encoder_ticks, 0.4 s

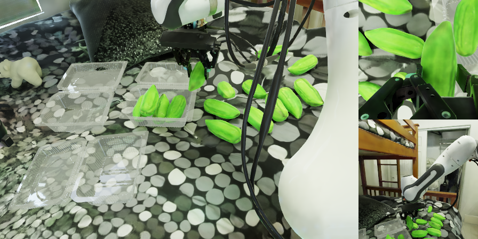R joints 17 32 10 -102 -10 134 46, 584 286 137, -1 -3 -100, 22 97 -4, 49. Camera -250 176 724, 72 16 -67, 13 -99 -10
2243,2416,2164,882,1930,3568,2566,49

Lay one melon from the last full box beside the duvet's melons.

2186,2451,2145,917,1965,3597,2557,8
